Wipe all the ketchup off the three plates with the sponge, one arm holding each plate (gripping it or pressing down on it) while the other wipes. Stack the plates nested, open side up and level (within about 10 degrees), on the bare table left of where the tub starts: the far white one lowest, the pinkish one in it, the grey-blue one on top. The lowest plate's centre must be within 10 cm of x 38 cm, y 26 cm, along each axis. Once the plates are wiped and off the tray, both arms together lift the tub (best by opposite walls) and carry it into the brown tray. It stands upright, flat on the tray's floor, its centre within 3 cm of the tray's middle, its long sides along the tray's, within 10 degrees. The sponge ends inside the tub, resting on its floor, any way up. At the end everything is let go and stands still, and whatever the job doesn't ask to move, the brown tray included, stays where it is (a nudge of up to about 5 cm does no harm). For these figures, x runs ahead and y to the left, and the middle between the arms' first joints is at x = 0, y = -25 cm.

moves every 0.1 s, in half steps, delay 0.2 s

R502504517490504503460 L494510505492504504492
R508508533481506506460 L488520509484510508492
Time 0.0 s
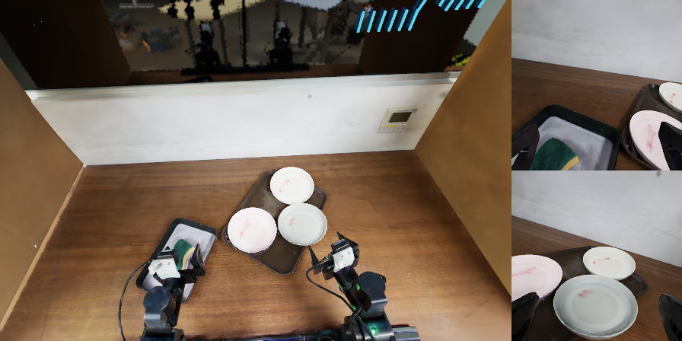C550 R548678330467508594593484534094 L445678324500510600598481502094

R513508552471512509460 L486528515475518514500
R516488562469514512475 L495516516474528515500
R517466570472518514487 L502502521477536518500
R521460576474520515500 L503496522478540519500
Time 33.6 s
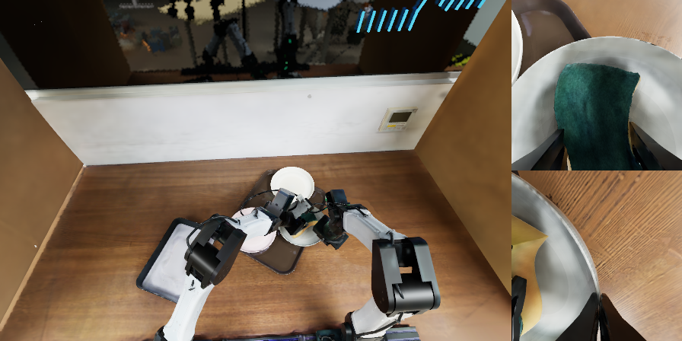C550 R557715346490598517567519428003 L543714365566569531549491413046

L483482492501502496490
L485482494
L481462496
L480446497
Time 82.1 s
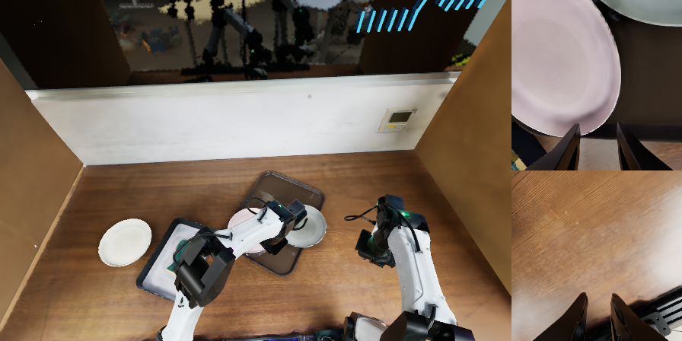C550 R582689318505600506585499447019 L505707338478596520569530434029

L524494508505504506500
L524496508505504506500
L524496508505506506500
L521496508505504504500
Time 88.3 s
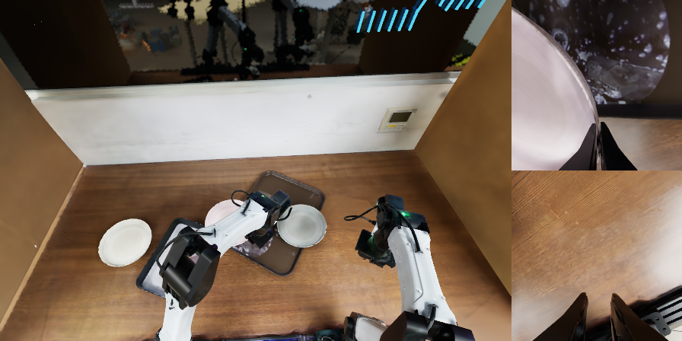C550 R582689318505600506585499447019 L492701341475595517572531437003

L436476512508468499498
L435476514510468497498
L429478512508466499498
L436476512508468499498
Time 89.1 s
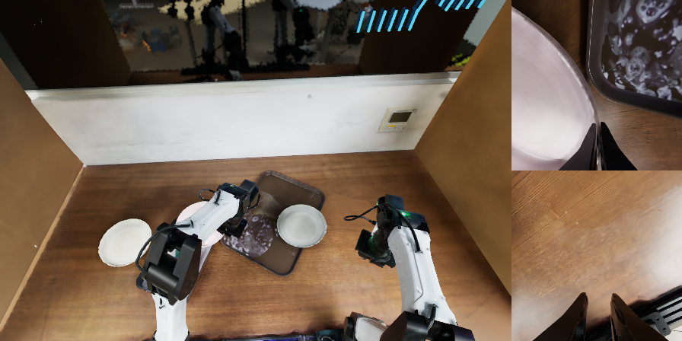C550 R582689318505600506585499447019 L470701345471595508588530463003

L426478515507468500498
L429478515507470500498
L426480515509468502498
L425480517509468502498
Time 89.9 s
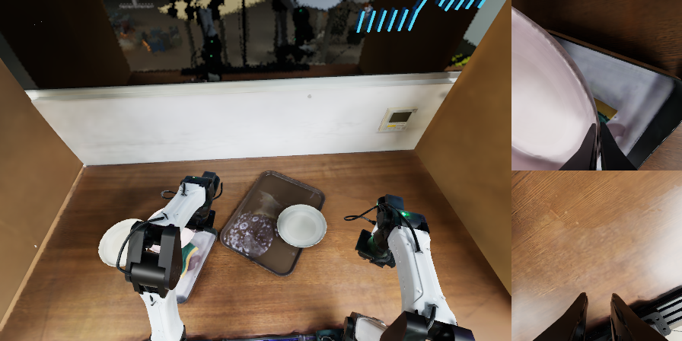C550 R582689318505600506585499447019 L445701348469595497595530495003

L417494521503476502498
L416492522503478502498
L417492521503480502498
L416492520503480502498
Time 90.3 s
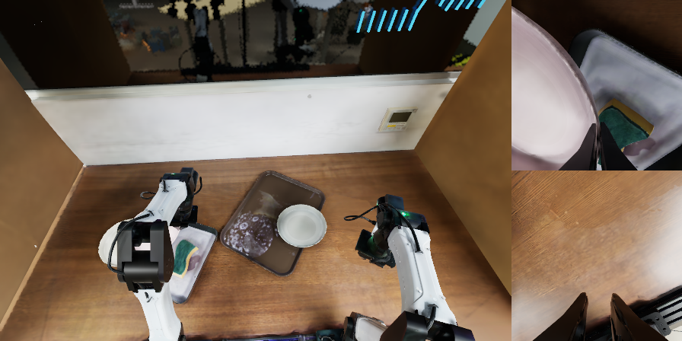C550 R582689318505600506585499447019 L429700350470595493594530513003

L414492518502480504498
L414492518502482504498
L417494518502484504498
L425496517500486503498
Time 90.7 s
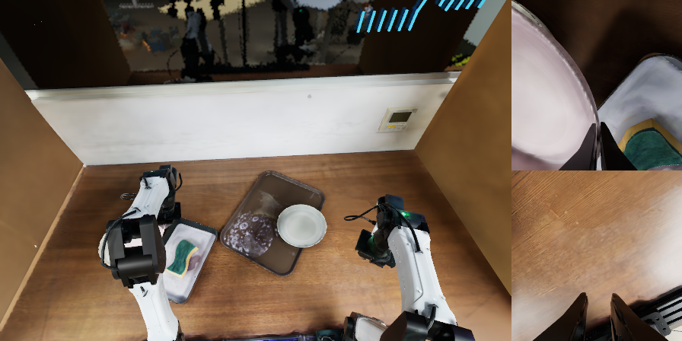C550 R582689318505600506585499447019 L415701352472595490592530525003

L434498515500488503498
L446498515502490504498
L462496514502494504498
L473500513
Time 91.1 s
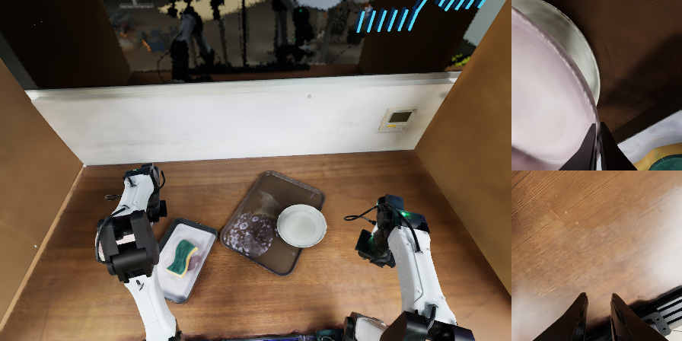C550 R582689318505600506585499447019 L405702353473595487589530533003

L479506512502498504498
L480510510
L481512508
L481512508500498503498
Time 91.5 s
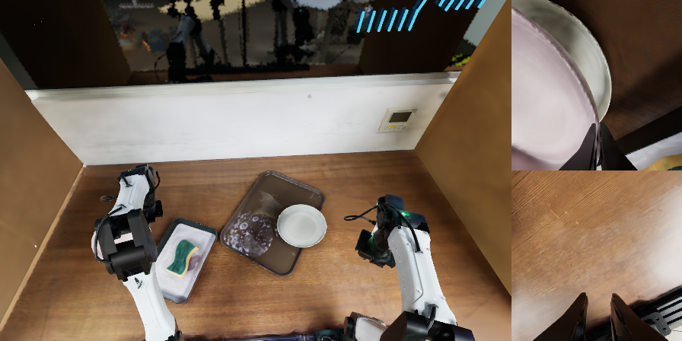C550 R582689318505600506585499447019 L400703353473595485588530536003

L482514507
L482518507500496503498
L486512509
L490506507
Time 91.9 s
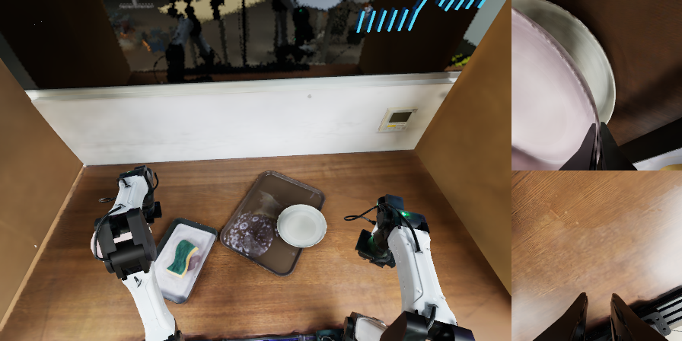C550 R582689318505600506585499447019 L399705353474595485588530536003

L492504504
L492504504
L492502504
L493502502
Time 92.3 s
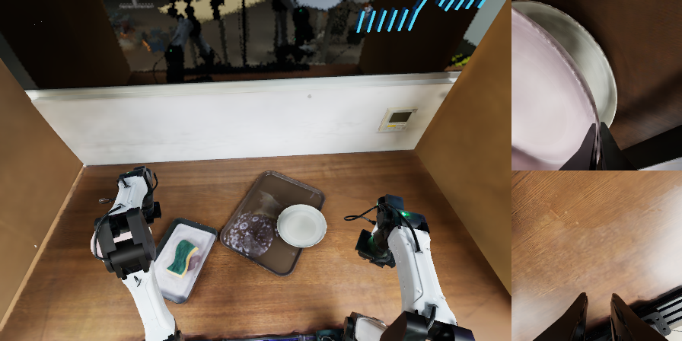C550 R582689318505600506585499447019 L398706354473595486588530537003

L493500502
L495496504
L495494504
L495494504
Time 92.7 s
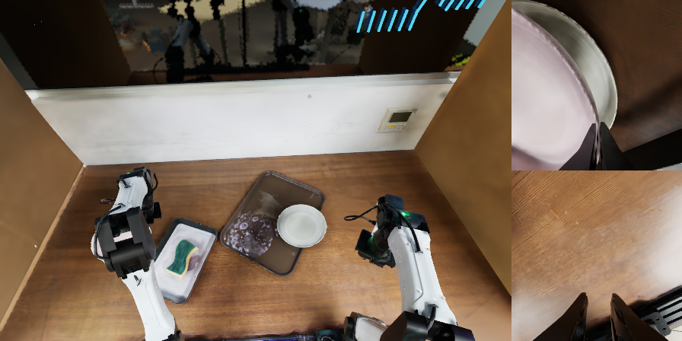C550 R582689318505600506585499447019 L398707354474595485588530537003

L495496504
L496496505
L498496503
L499496502
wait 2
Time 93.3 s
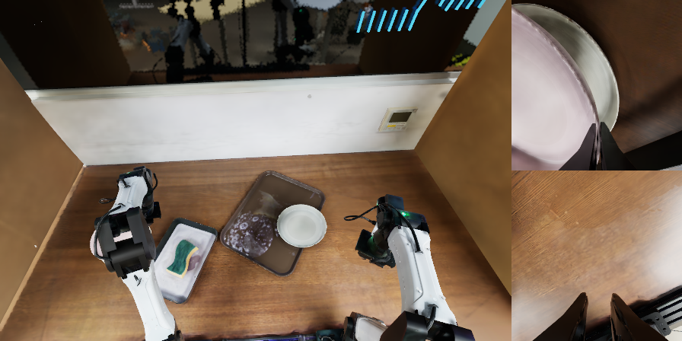C550 R582689318505600506585499447019 L397707354473595485587531537003

hold
L506510499
L510520497
L512524494
L514530485494502498498
L514530485494502498498
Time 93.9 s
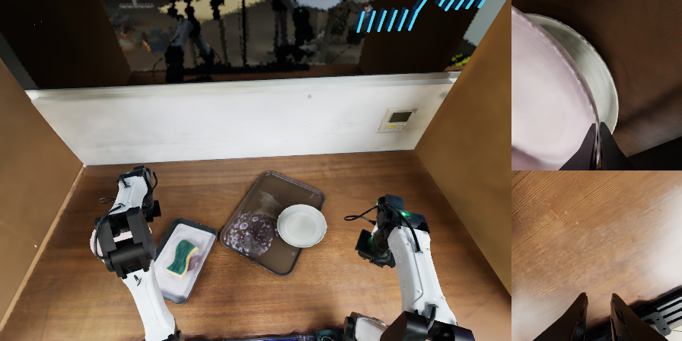C550 R582689318505600506585499447019 L397707356472595488587531539003

L512532487494502498498
L512530487492502497498
L511532486492502497498
L510532487492502497498
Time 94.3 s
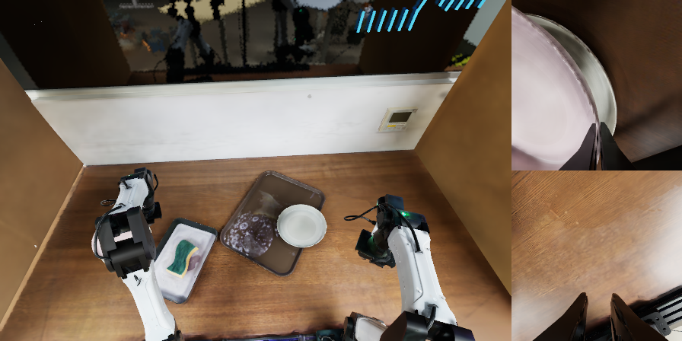C550 R582689318505600506585499447019 L397710356471595488587531540003

L512530487492502497498
L514526485492502497498
L514522485492502497498
L514518485492502497498
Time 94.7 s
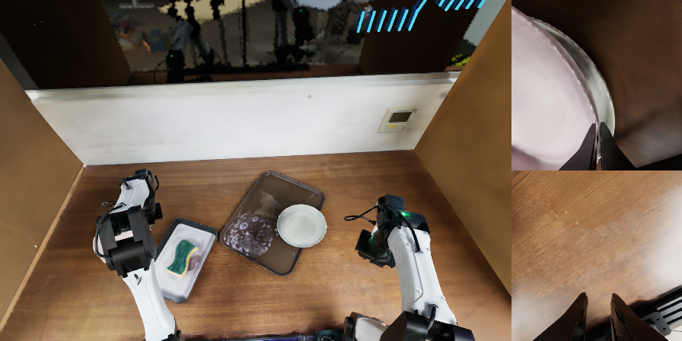C550 R582689318505600506585499447019 L396712356471595488587531539003

L514518485492502497498
L514518485492502497498
L514516485494502498498
L510514487494502498498
L506508492
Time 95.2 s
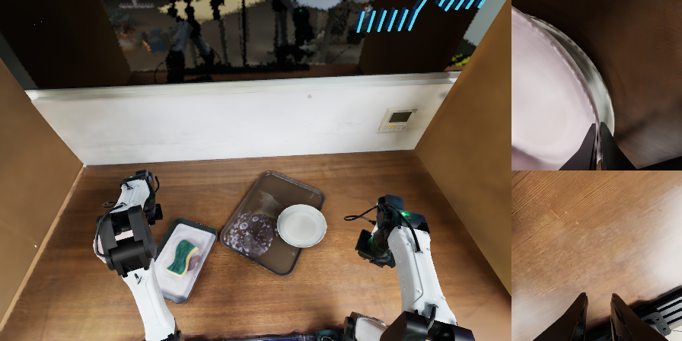C550 R582689318505600506585499447019 L397713356472595487587531539003

L503502500
hold
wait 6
L501500498500500500517
L501500498500500500517
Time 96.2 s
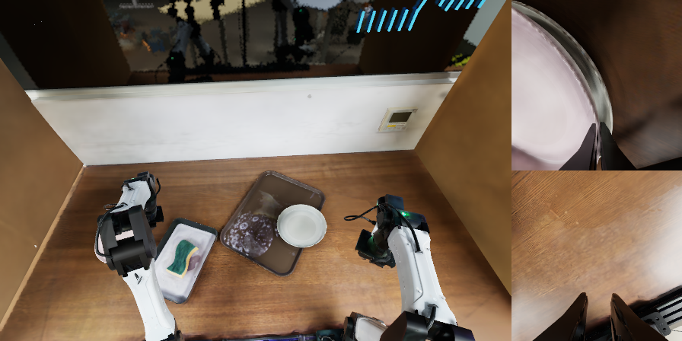C550 R582689318505600506585499447019 L397714354472595485587531538003

L501500498500500500512
hold
hold
hold
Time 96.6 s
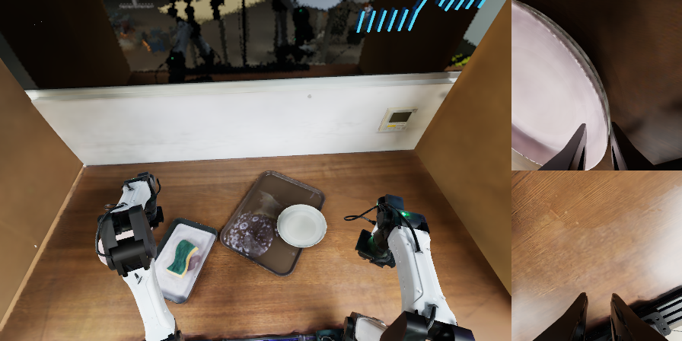C550 R582689318505600506585499447019 L397714354472595485587532538019

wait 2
L506470505
L511444508
L514418515
L510400527510500503500
L534418521514494498500
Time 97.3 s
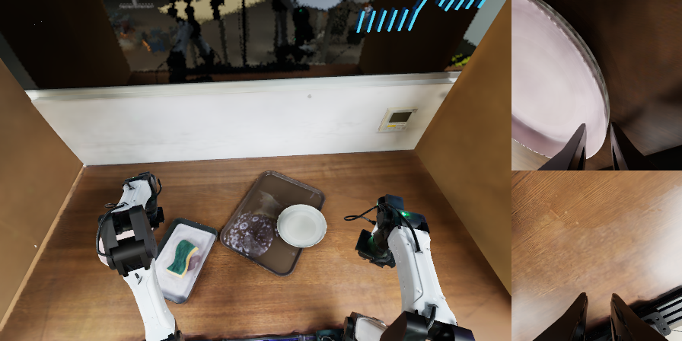C550 R582689318505600506585499447019 L399712353473594481588532536019

L559438514518490496500
L577452507519488492500
L588462498517486488500
L592474491516482485500
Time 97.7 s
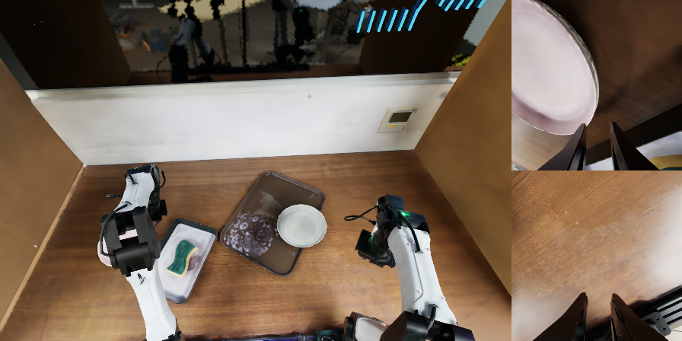C550 R582689318505600506585499447019 L405704355473595483588531536019

L594480488515480484500
L570480493514484485500
L570478497514484485500
L575480496515482484500
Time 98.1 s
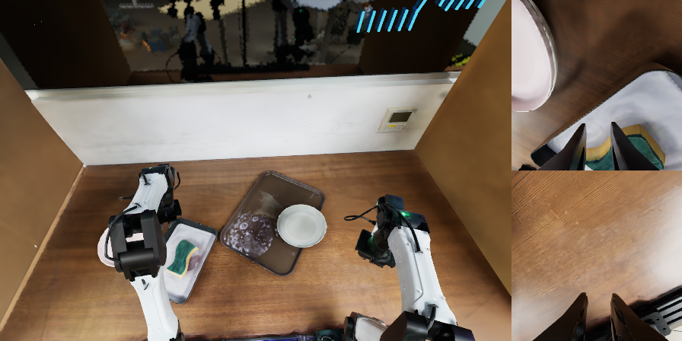C550 R582689318505600506585499447019 L419703353479597485588525541019

L591482495516482482500
L571480498515484486500
L571478498514484485500
L575480496515482484500
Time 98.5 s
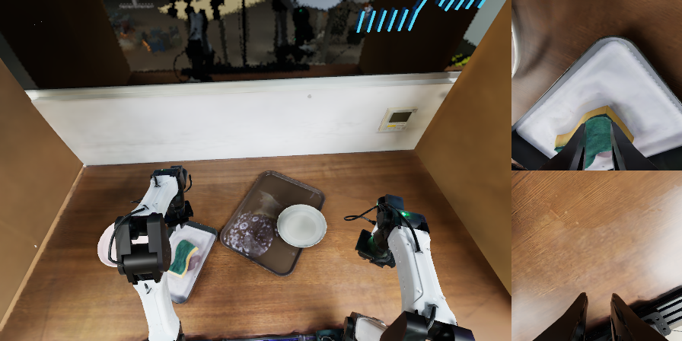C550 R582689318505600506585499447019 L431703351485598487587519545019

L589480494514482481500
L571478495512484484500
L571478495512482484510
L576482494513482482510
